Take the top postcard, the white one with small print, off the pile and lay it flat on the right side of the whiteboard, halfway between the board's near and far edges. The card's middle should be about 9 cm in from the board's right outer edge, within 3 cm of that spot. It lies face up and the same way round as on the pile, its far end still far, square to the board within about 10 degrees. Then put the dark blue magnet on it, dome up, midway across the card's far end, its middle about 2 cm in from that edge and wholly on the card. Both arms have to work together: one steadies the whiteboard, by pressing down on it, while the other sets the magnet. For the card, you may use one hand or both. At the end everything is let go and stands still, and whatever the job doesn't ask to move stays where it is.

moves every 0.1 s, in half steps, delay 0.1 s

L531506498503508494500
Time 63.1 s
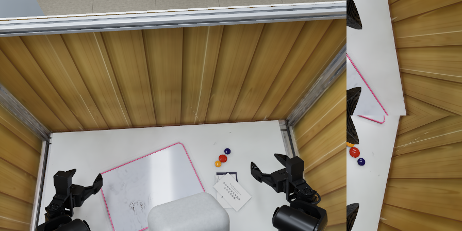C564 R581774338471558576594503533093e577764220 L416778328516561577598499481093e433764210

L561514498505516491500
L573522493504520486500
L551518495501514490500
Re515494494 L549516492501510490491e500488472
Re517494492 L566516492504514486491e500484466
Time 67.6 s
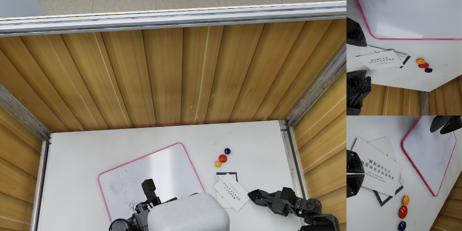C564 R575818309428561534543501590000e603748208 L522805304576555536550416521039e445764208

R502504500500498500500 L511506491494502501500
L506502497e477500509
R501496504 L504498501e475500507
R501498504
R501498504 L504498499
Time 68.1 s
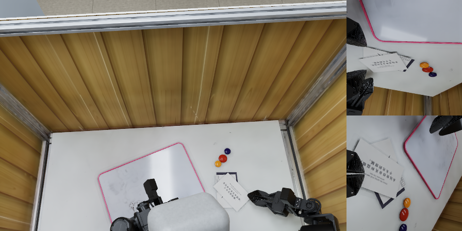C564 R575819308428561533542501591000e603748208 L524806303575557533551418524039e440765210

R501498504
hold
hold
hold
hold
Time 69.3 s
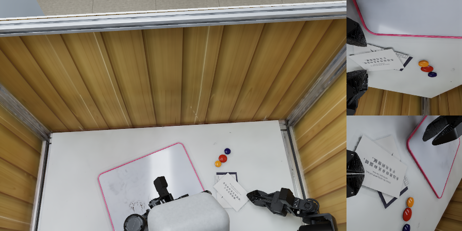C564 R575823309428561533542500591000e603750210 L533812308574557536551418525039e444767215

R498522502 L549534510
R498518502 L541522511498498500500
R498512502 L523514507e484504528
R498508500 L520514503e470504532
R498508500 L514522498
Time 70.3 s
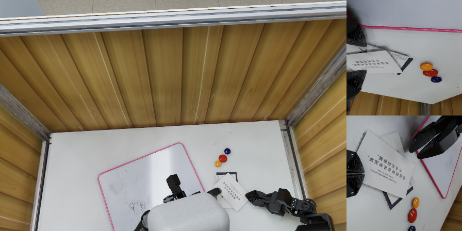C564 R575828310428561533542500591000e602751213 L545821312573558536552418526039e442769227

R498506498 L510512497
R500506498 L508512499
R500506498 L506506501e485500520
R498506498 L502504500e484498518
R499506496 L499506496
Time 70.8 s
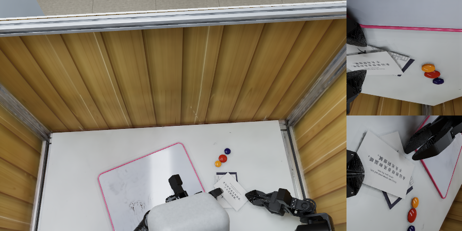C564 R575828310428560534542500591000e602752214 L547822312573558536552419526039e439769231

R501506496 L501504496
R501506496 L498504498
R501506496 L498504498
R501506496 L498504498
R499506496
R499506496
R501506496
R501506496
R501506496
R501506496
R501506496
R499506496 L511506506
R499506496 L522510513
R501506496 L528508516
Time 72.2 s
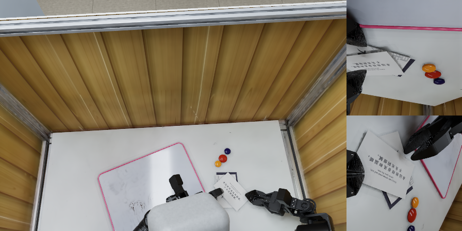C564 R575828310428560534542500591000e602752214 L548823312574558535552418526038e439769232

R501506496 L524506515500500500500e506500531
R501506496 L515498512500498488487e487498524
R499506494 L507492507501498476488
R499506494 L503486508502496468478
R499506494 L507478511502496466483
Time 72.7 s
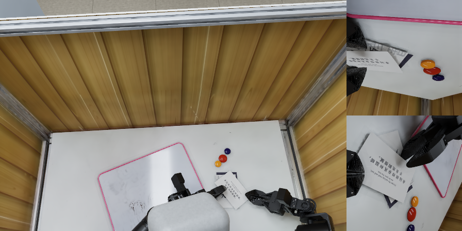C564 R575828311428560534542499591000e602752214 L552823316579549537542413527028e439769237

R499508492 L503486506501498478475
R499510492 L502492502501500490481e486498514
R512494504 L504490503503500494489e484498516
R526480516 L506490503
R535456525 L506484503
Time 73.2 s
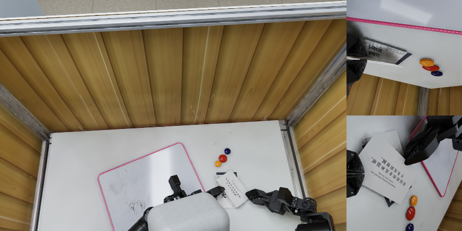C564 R576827311428560533542501591000e603751214 L552822316584538539530408527002e436768238

R534438531 L502482502
R521452523 L502484502
R522450519 L500472502
R523436521 L499456504e481496504
R519450521 L501456506e483496508
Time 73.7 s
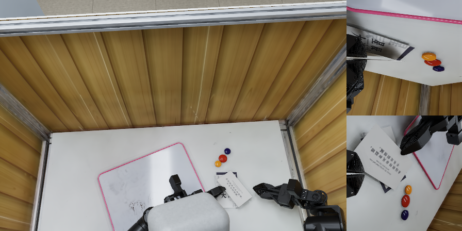C564 R582816316428561533543502590000e607749216 L552818316584538538530408527001e435768238

R509480509 L504468503
R500496500 L504476501
R500496502 L502480502
R500494502 L501482504
R500494502 L499482504
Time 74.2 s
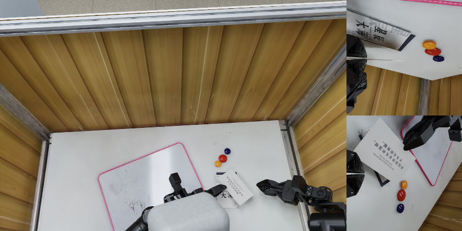C564 R584812318428561533543501591000e609748216 L552812316584538538530408526001e433768238

R500496502 L499482504
L499486506
L499490506e493498509
L499492506e492498511
L502492502
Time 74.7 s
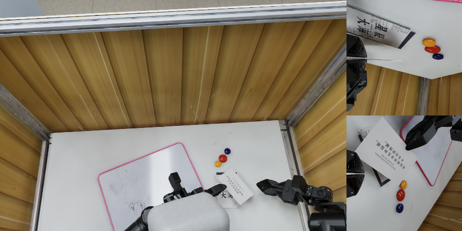C564 R584811318428561533542501591000e609748216 L552810316584538539530408527001e432767238

L504490501
L504492503
L502494502
L502496502
hold
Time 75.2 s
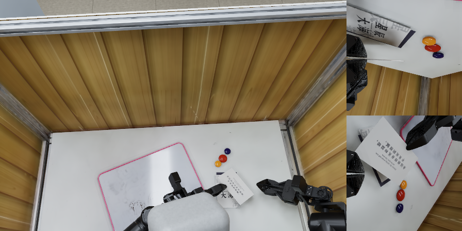C564 R584811318428561533542500591000e608748216 L552809316584538539529408526001e431767239

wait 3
R494500511498510500514 L471502506500504500500
R491500523496520497508 L442504513502506498500
R485502524494522497507 L418510526504506501500
R488502513496514499500 L445510519
R488502515496514499506 L445512517502504502500
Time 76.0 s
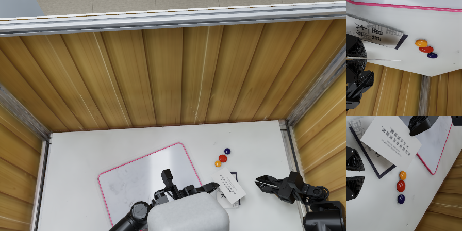C564 R583811322433563540553502585008e606749215 L543809318586536536529407524001e424765242

R487506521492520497506 L438508512502506500500
R481502524494522497500 L416516525502506502500
R484500516498514500500 L443510519
R484502516496514499507 L443510519502504502500e479490505
R487504522494520497507 L438508514502506498500e477486507
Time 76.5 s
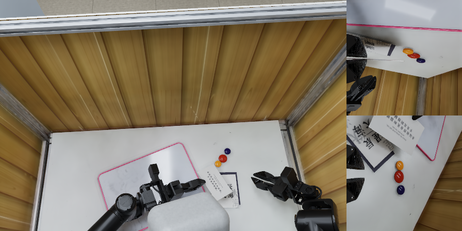C564 R581812327441566547566505575014e602751214 L530810321588535531529407521001e415761245

R478500527494522499505 L416516525502504500500
R484500516496514499500 L443512519
R486498518496512499507 L445508519502504502500
R489504523494520497507 L438506514502506500500
R480500528494522497505 L417514521502506502500
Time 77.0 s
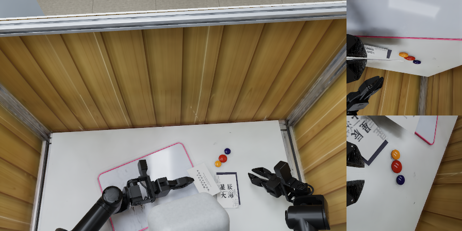C564 R579812332451570552577507563022e598755215 L516811324591533527529406517001e410757249

R482498518498514500500 L443510517
R483498520498514500507 L443510519502502502500
R487504522494520497507 L436508514502506500500
R478500529494522499506 L419514520502506502500
R483498520498512500500 L448510515
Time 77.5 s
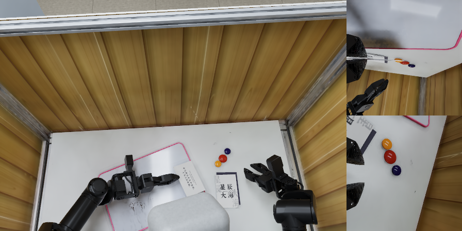C564 R576813338463574557587507548030e592760220 L501813328592532523529405514001e405752254

R480498526496518499507 L456518514500504502500
R481504534490530497507 L452524512
R464498544492534497511 L459532523500502502514e517502526
R466498546492534497508 L482534518500500500506e525508523
R462504543492532499508e429522567 L500518514499498504512
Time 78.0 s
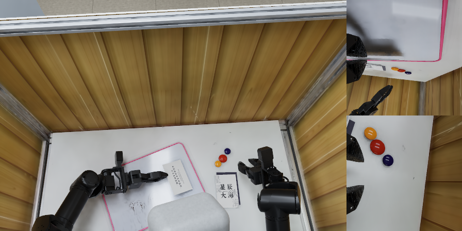C564 R574814345480579558597506525040e580766231 L490818331593532520530405512004e405750260

R462506543492532497505e423514567 L499512506498500512508
R463512537492532497500 L500512500499502524507
R459512537492532499500 L492520499500502534500
R459518533490532499500 L484514496500502530500
R472520533488538496500 L477512493501500524500
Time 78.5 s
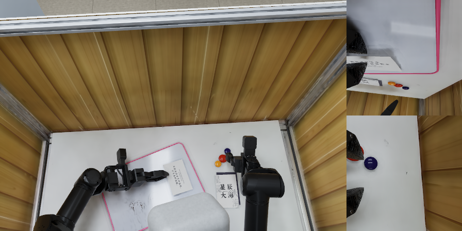C564 R565817354498583556600504497046e564768245 L490823332585549519547413513013e405750260

R468522532486542496500e507494553 L453504490500500514500
R466524530486542498500e501492555 L445496487
R473522519486534498500e498494544 L450498494
R479518505490518499500e505496527 L461498493
R490508501 L465496489
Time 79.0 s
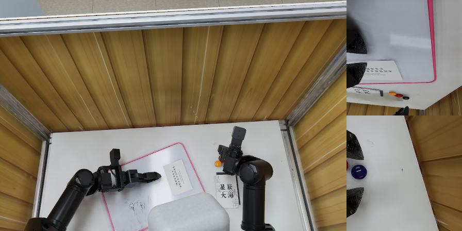C564 R560820361514586549596501471046e565767254 L481823330581556519554417513013e400747257

R500504498 L465496491e490496487
R498504498 L472496494e493498489
R498504498e536498503 L478494497
R498502498e544496504 L480498497
R503506494 L482498496
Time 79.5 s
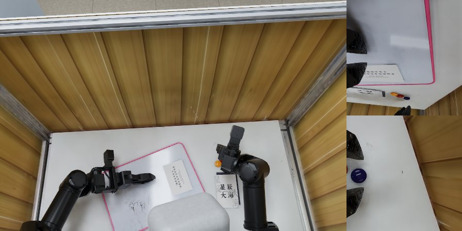C564 R560820361515586548595501470046e568767255 L475822329581556519554417512013e397746255

R496502497 L484498496
Re536494505 L484498496
Re548492506 L484498496
R504504497 L488498496
L492500499
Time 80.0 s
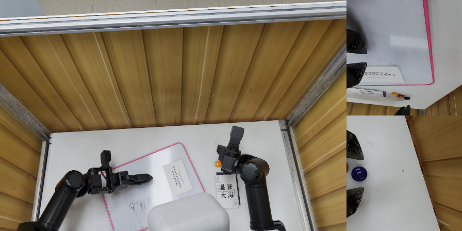C564 R560821361515586548596500471046e574766255 L472821328581556519554417513013e396744254

Re520496505 L494502497
Re520496505 L496502499
L496502499
L496502499
L496502499
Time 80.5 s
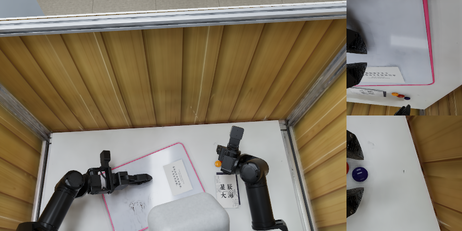C564 R559821360515586548596500471046e576766255 L472821328581556518554417512013e396744254

L496502499
hold
hold
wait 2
R502522500
R502544502
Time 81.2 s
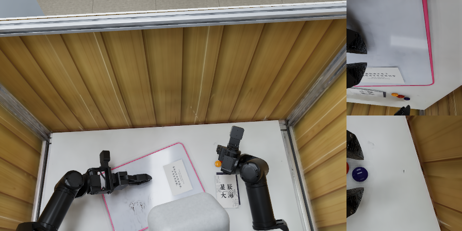C564 R559821361515586548596500470046e577766255 L472821328581556519555417513013e396744254

R503548496
R501538494e526494501
R501520496e524494503
R503510496
R496500499500500500470
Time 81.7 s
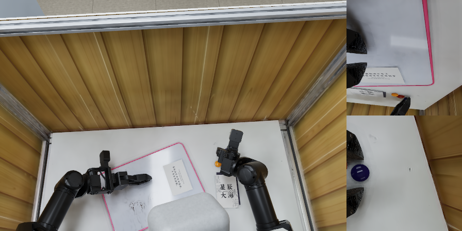C564 R560829360515586548595500470046e581765255 L471821328581556519555417513013e396744254

R500500500500500502470
R498500500500500502477
R500502500500500500489
R500502500500500500489
R500502500498500500489
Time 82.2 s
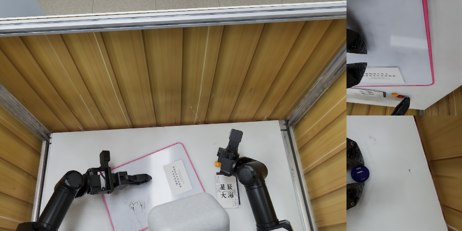C564 R560829361515586548595500470028e581765255 L471821328581556519555417513013e396744254

R498482498
R498460498
R499446506
R501444508e513494510
R499464506e515494506
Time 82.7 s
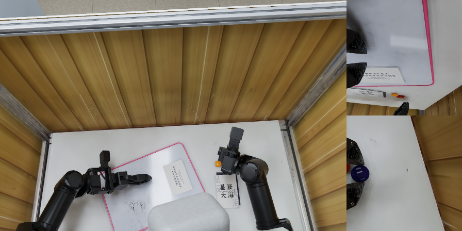C564 R560823360515587546596500470028e580765256 L471821328581556519555417513013e396744254

R501484506
R498496502
R500496502
R500496502
R500496502
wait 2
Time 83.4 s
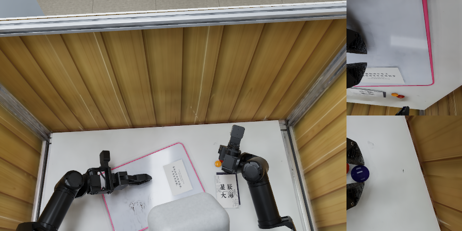C564 R560819360515587547595500470028e582764257 L471821328581556519555417513013e396744254

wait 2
R471498492502490500490 L498504500500500502500
R442496484500478500490 L498508500499500506500
R426498476500472500490 L498508500497500508500
R428496478500474500490 L502504500499500508494
R428496477500474500490 L504504503499500508494
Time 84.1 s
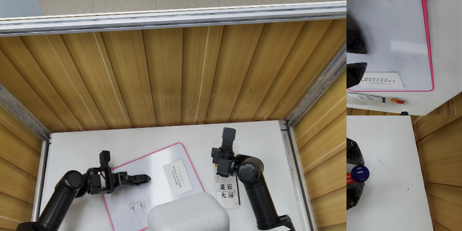C564 R549818358508587549599500484028e582764257 L470823327578560518559420514013e396744254

R426496476500474500490e507496509 L506504503499500506500
R426496478500474500490e506494513 L504506503499500506492
R428500478500474500490 L508504501499500506494
R426500478500472500490 L508504501499500506500
R455498486500484500490 L508500499
